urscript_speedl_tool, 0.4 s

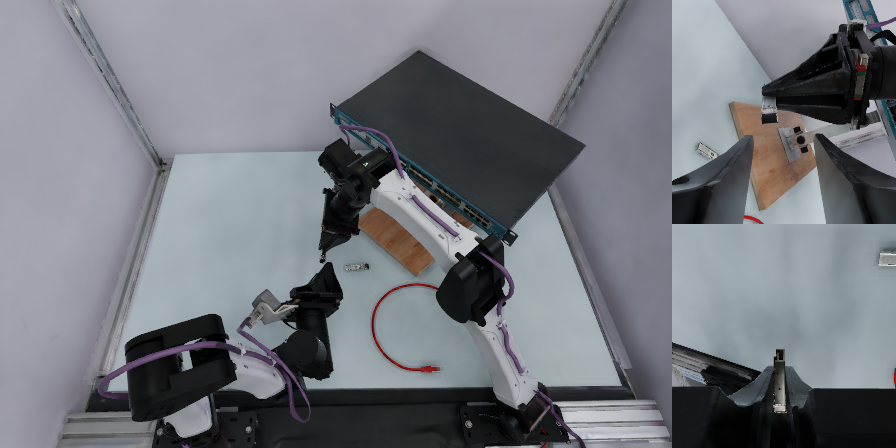R -46 751 465, -41 91 9, 91 41 -5, 8. L -53 739 384, -16 -5 99, 48 -87 3, 45. Camera 925, -2 83 56, 100 3 0

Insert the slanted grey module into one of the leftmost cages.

speedl(in_tool([0.001, 0.001, 0.004, 0.00, 0.00, -0.01]), a=5) # right
rq_move(255) # right
speedl(in_tool([-0.001, 0.000, -0.001, -0.01, -0.01, 0.00]), a=5) # left
rq_move(120) # left
